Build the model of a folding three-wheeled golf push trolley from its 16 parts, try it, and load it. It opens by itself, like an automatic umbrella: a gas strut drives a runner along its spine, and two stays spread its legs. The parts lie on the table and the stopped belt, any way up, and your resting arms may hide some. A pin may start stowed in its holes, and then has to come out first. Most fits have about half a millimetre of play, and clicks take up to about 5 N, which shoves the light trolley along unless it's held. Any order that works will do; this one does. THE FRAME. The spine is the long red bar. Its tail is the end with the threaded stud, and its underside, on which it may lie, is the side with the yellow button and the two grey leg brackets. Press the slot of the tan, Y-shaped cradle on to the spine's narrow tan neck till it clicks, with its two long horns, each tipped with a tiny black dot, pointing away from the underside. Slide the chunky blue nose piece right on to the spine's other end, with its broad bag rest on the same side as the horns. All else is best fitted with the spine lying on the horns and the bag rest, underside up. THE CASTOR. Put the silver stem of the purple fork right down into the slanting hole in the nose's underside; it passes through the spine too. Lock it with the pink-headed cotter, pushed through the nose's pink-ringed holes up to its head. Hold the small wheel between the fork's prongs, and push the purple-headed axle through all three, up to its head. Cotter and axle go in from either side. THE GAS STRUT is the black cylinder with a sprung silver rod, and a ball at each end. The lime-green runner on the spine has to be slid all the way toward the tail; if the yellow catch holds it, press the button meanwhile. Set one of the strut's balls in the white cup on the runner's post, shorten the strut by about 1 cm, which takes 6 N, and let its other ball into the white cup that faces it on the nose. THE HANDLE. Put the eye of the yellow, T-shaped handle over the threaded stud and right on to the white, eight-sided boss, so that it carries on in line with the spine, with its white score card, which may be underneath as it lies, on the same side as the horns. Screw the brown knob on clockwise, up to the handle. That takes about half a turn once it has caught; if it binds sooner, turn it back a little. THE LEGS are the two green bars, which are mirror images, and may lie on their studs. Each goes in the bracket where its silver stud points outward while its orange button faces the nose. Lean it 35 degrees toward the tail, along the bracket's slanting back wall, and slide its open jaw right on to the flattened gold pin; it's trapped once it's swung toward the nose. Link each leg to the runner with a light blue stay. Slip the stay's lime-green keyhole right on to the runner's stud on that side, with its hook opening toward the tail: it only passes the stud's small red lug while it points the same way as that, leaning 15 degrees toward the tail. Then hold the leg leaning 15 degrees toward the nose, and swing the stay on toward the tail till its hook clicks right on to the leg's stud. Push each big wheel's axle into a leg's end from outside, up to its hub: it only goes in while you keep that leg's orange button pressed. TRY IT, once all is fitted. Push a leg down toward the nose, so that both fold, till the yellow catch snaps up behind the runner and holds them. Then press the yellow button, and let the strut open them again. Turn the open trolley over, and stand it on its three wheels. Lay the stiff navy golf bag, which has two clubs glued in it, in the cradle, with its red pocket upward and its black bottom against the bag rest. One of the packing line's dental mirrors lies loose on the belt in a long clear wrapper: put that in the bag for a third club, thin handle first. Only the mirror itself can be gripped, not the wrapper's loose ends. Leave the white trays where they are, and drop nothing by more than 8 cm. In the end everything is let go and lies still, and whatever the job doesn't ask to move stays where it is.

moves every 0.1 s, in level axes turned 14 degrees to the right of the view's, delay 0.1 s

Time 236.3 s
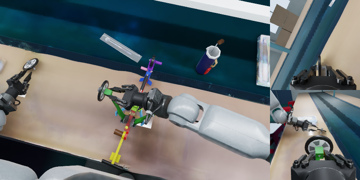C559 R466645310412547511514504599029e617584278 L361687329498543590547580463025e359570222

L499506518501500500500
R508496498 L499505517
R516492496 L499505515
R522488497 L500502508501500500476
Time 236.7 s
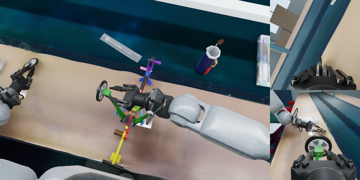C559 R468644309412547511514504599036e619583276 L361690336498543590547580463025e359575224

R524487497 L500500503501500500476
R531486494507494499500 L500500500500500500486
R538486490513488497500 L501501500500500500494
R539491490517486495500 L501490500500500500494
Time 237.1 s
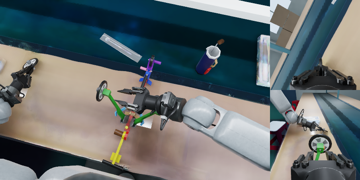C559 R479639306412547507507497600036e626578267 L361690337498542591547581464008e359576224

R535494489519484495500 L502480500500500500494
R531497486519483495500 L503472499498502499494
R530498486519483495500 L508472496495503497494
R529498484518483495500 L524470484491508495494
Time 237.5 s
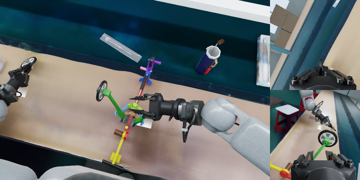C559 R491637302415552501484473595036e632573257 L361685336499544590547580462008e359571223

R529498485519483495500 L542472473487513493494
R528498485519483495496 L552475468487515494494
R527498485519483495500 L557478469490517495494
R524499486519483496500 L561482469492518496494e508465498
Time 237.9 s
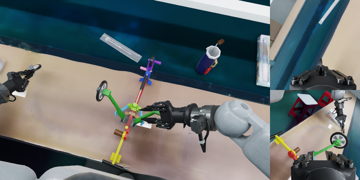C559 R504636294420560493455449573034e636570247 L378674325519559578544566439008e360551216

R521501486518483496500 L559483469493518497494e508468502
R512507488515486496500 L562486469493519498494
R503510490513488496500 L561485471495520498494
R494511491508492498500 L563484473497521499494
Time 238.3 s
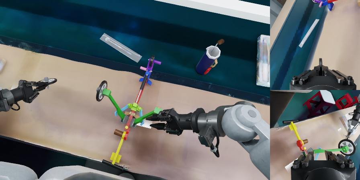C559 R511638290426567492438437547032e638569241 L403667312540565564527558423008e363540215

R488512492503495499500 L561485474497520500494
R492509493 L563485475497521500494
R496503495 L563485477498522501494
R499501497 L564485479499522501494e498503508
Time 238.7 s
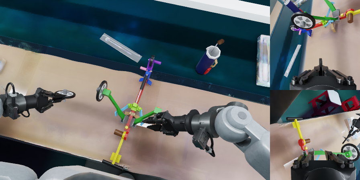C559 R508641288428568491434436539032e637569244 L428662301557569546502554416008e364537215

R499501497 L566485480500522501494e496511510
R499501498 L566485480500523502494
R499501498 L567484481500523503494
R499501498 L566484484500524503494
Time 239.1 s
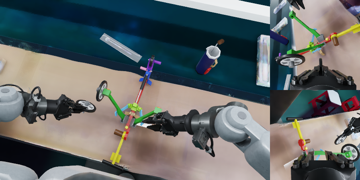C559 R508641288428568491434436539032e637569244 L454657293565572524472552419008e362547219

L567483485500524503494
L566483490500523503494
L567482492500523502494
L560485494500521502494e552601567
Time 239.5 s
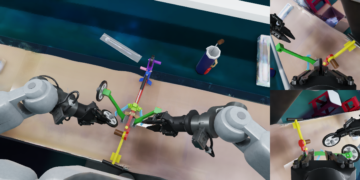C559 R508641288428568491434436539032e637570244 L480653285563577499443547433008e363589228

L551491494499519503494e550558570
L534497496499511502493
L523501497500504501494
L510503497e504497514
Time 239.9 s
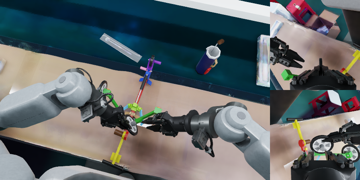C559 R508642288428568491434436539032e637570244 L499650283559579486428544446008e380615250

L504501497e498493508
L499501500
hold
hold
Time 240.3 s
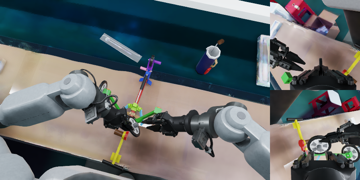C559 R508642288428568491434436539032e637570245 L500650282559579485428544446008e380614253

R495505499
R489510499
R491508497
R493506497
R493507499
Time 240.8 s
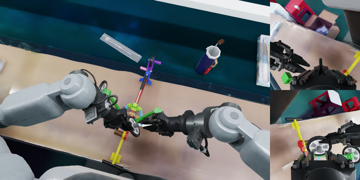C559 R505644287428568491434436539032e636570248 L500650282559579485428544446008e380614253

R492508499
R494506499
R495505500
R496505500
